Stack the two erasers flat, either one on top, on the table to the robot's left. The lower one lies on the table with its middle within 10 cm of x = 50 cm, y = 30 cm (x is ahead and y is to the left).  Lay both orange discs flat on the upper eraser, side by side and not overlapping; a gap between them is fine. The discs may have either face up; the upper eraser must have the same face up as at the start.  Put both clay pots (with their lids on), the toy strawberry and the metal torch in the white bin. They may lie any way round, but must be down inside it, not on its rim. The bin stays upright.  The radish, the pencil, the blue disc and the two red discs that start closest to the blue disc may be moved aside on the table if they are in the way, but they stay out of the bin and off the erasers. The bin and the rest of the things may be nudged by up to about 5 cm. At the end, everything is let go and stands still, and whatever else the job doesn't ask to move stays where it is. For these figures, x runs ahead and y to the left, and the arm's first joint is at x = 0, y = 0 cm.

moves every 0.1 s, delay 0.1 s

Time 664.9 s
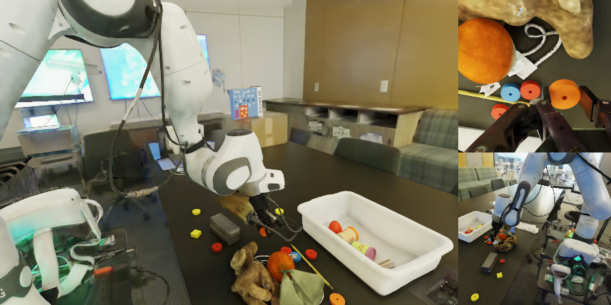C517 R524616404519597514443499582034e453468354

R472486524501497497490
R480487519501499497490
R479487520502499496490
R477487521502498496490
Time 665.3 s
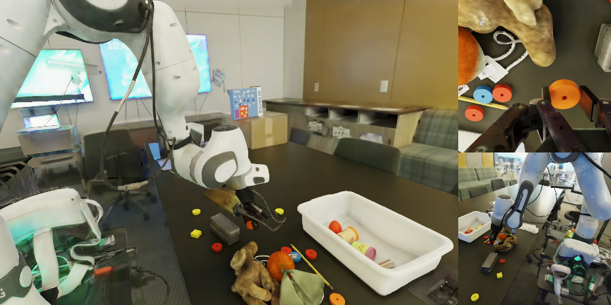C517 R514614411518597515438499579034e448465357

R473487525502497496490
R479488520502498497490
R478489522502498497490
R477490523502498497490
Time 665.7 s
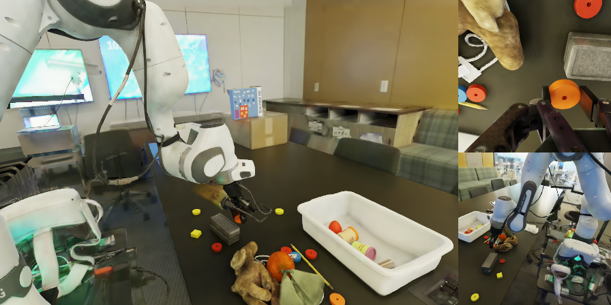C517 R504612418518597516434500575034e443463361

R474491526502497496490
R480492522502499496490
R480498523502498497490
R482503523503498497490
